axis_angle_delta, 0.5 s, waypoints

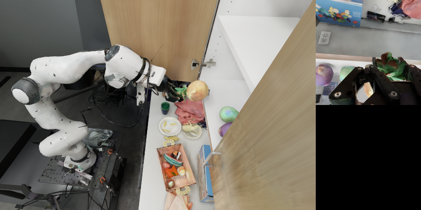R 613 137 556, 72 15 -68, -22 97 -2, 44. Camera 573 -356 1057, -8 65 -76, 99 12 0

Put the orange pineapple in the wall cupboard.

position: 14.6 3.4 0.8; rotation: 0.49 -0.34 -0.80 2.2; gripper: 0.7
